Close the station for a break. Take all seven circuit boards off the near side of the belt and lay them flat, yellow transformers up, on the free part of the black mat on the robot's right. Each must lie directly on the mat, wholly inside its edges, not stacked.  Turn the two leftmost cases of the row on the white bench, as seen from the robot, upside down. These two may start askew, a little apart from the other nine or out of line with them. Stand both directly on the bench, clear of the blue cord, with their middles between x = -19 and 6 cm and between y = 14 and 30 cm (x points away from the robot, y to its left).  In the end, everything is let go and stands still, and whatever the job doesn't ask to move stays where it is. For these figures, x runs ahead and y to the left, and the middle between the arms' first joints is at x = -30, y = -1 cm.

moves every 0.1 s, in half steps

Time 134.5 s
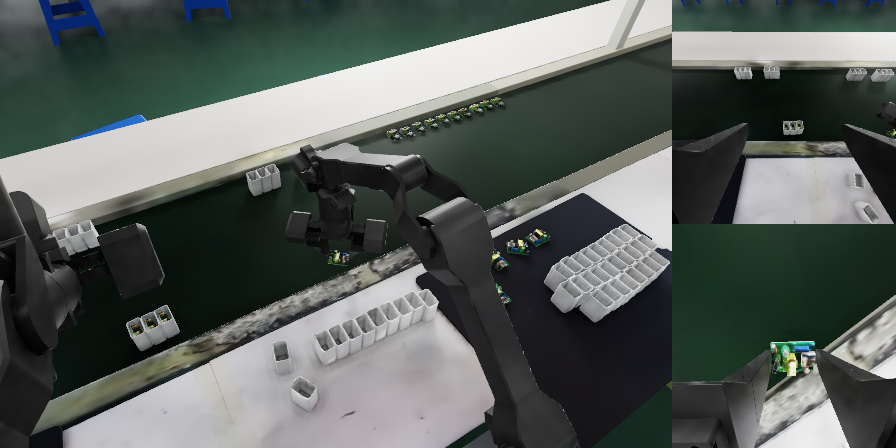C546 R503667390506599513598497483039 L429592317463564567588501547086

R526452493
R510484498
hold
hold
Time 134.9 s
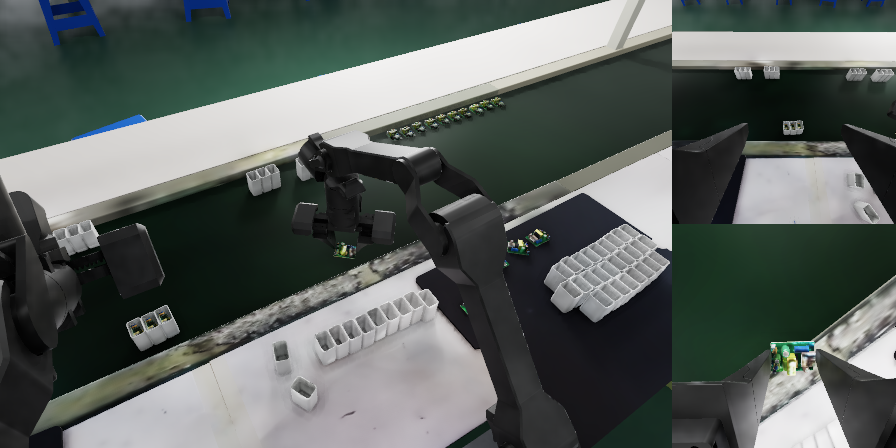C546 R505663389506599513598497483039 L429592317463564567588501547086

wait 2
R512500499500504500500
R547502500500520500500
R594502498500540500500
R630500490500558500500
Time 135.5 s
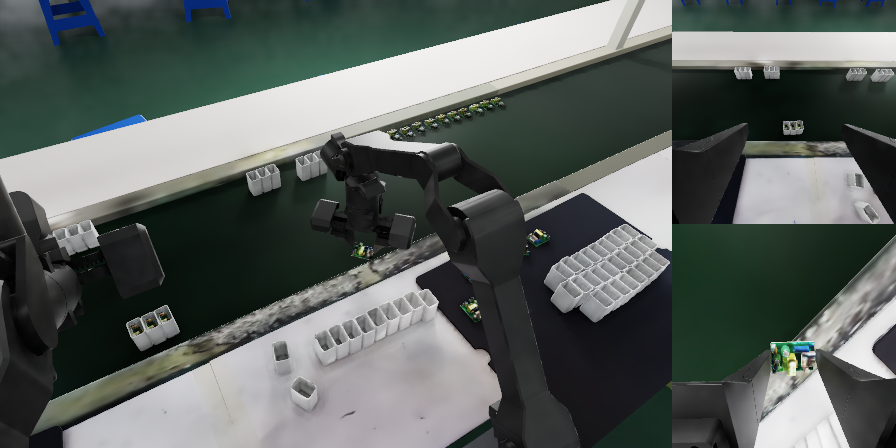C546 R517663389508599511594496465039 L429592317463564567588501547086

R652502474500568500500
R656506458500572500500
R647510444500570500500
R625510439500562500500
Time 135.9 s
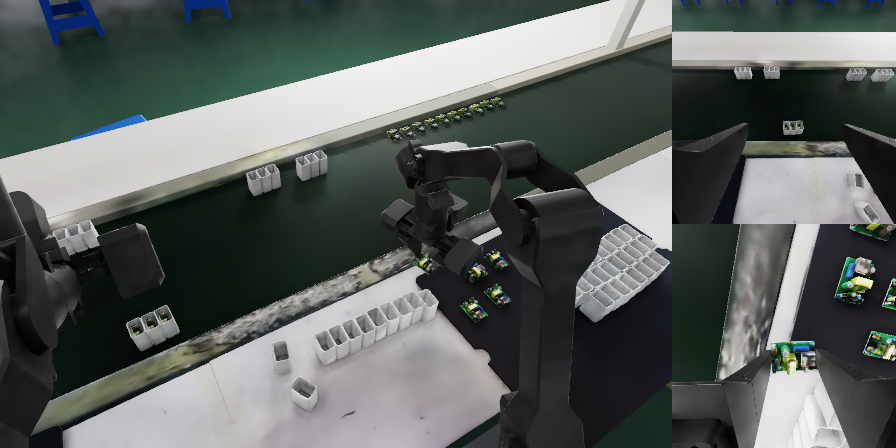C546 R547664380513599507567496426039 L429592317463564567588501547086

R593510445500550500500
R554506465501532498500
R520502483501512498500
R504498497
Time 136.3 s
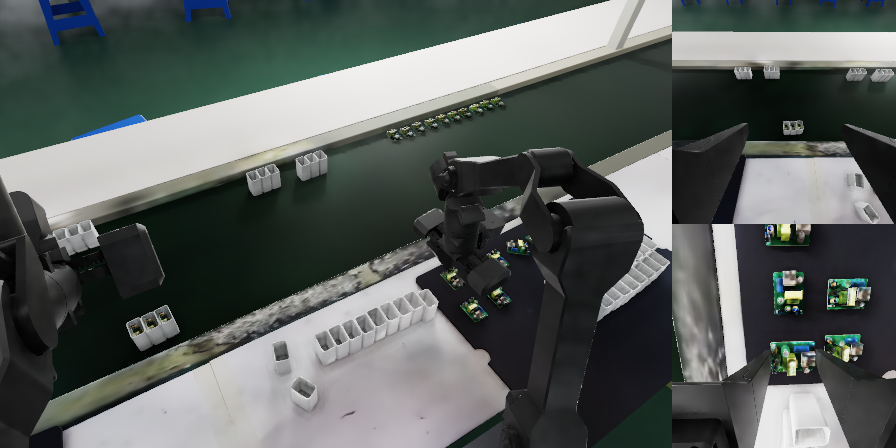C546 R557664373515599504551496414039 L429592317463564567588501547086

hold
hold
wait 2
R500512500
R498526499
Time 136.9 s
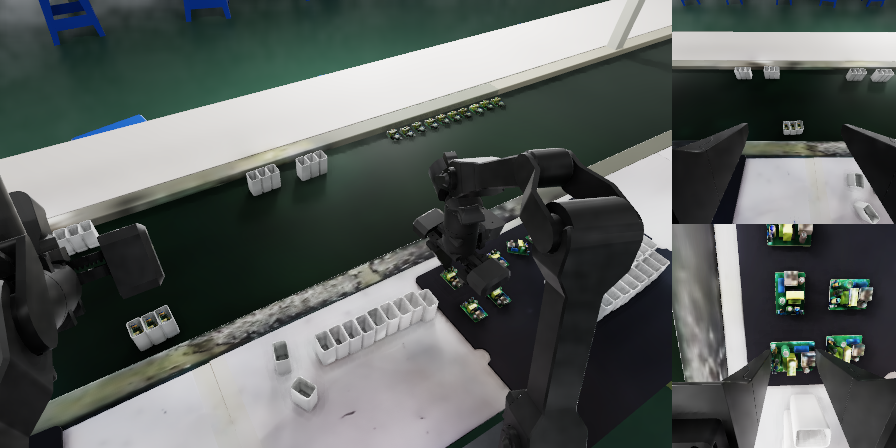C546 R557666374515599505551496414039 L429592317463564567588501547086

R501528498
R501520498
R500514500
R500508500
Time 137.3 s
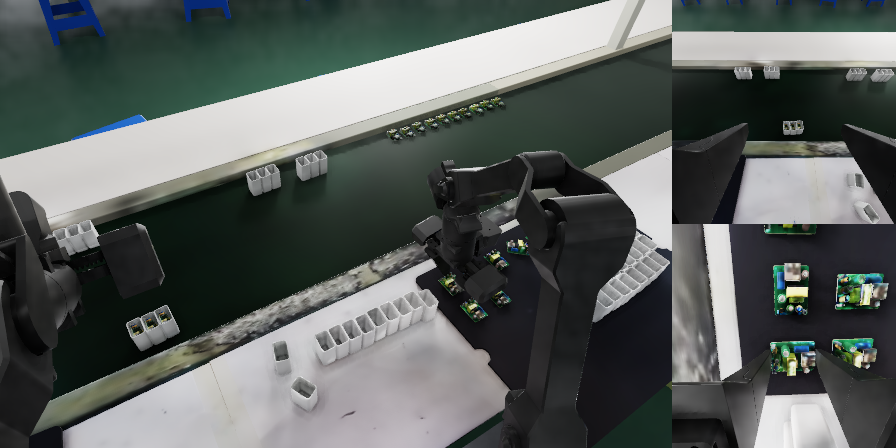C546 R557669373515599505552496414039 L429592317463564567588501547086

R500504500
R501502498499500502518
R500500500500500500518
R500482500500500500511
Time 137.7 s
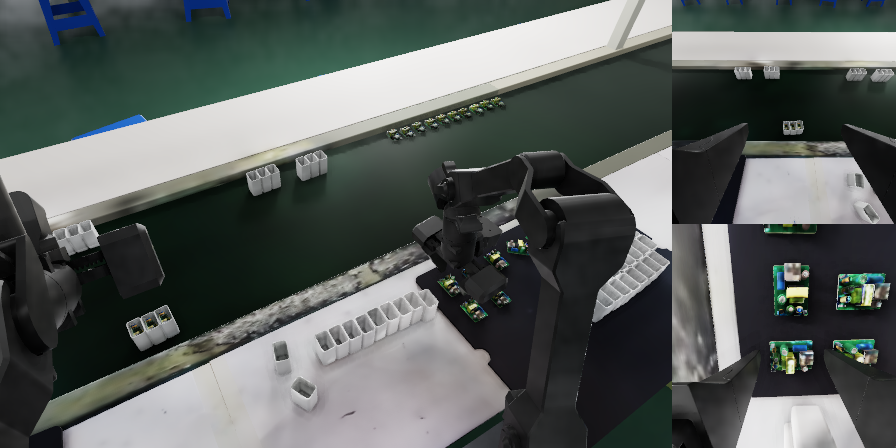C546 R557669374515599505552496414059 L429592317463564567588501547086

R500464500
R476436490500500500485
R450418476500500500485
R460446481
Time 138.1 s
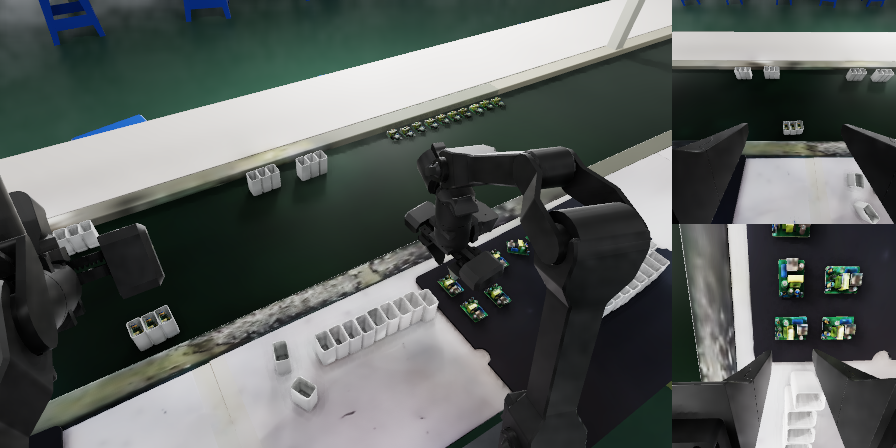C546 R551657371515599505552496415041 L429592317463564567588501547086

R489482494
hold
hold
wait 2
R487500500497494501500
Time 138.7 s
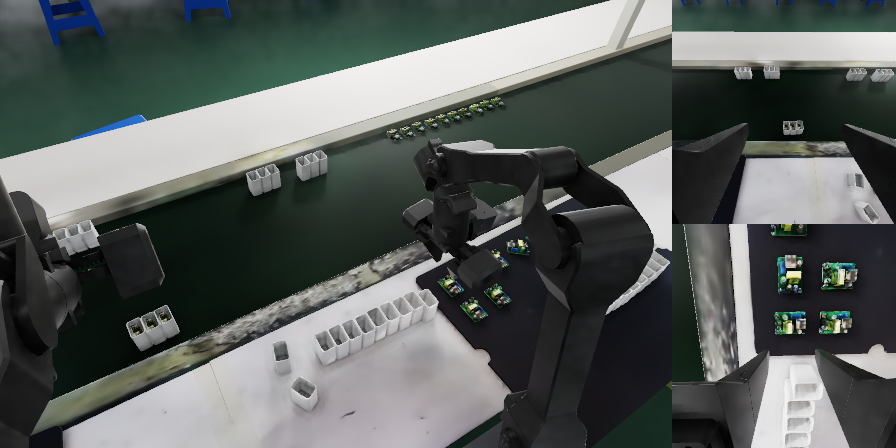C546 R551656371515599505552496415043 L429592317463564567588501547086

R452498502493478505500
R402500498485456508500
R358498486476434512500
R330500467471420512500
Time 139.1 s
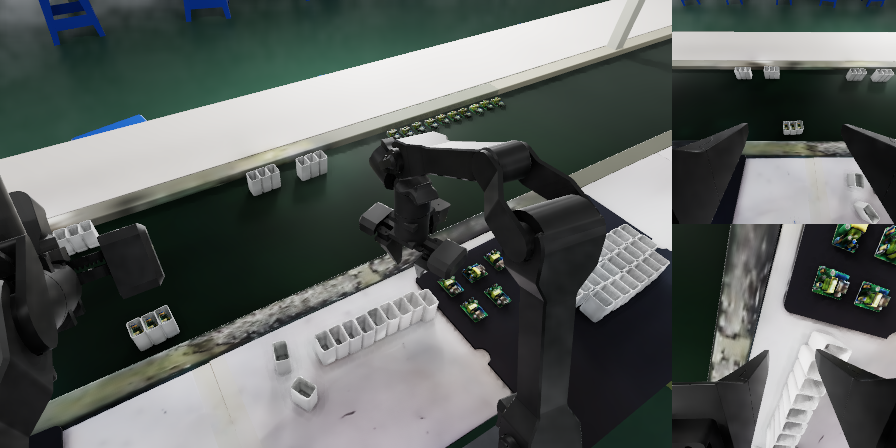C546 R529656370509600497578491438043 L429592317463564567588501547086

R313500442467412514500
R311500416466410514500
R325500394464412513500
R349500384468418510500
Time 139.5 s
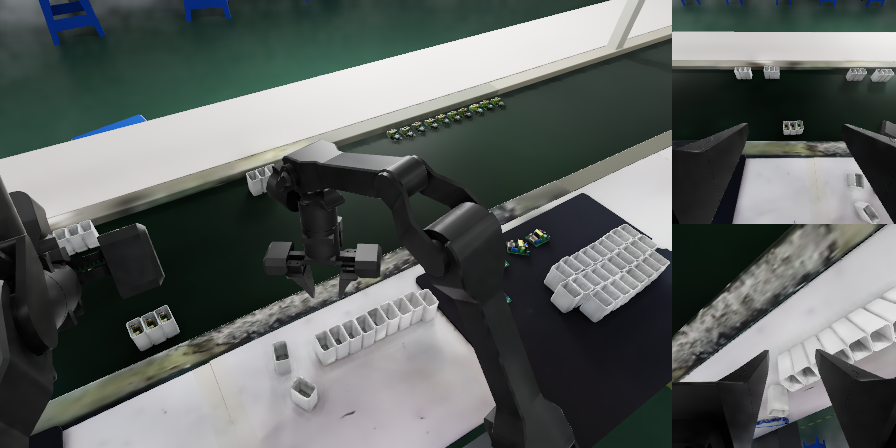C546 R493657353508597478600491497043 L429592317463564567588501547086

R378500388473430508500
R414500407478448507500
R452500441486470504500
R481502476495488502500
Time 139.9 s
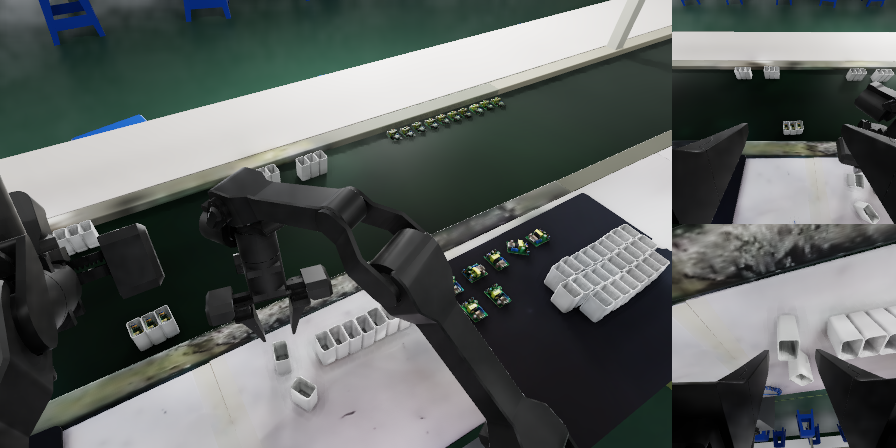C546 R477657337512594468596497529043 L429592317463564567588501547086

R496500495
hold
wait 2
R502512496
R500522491
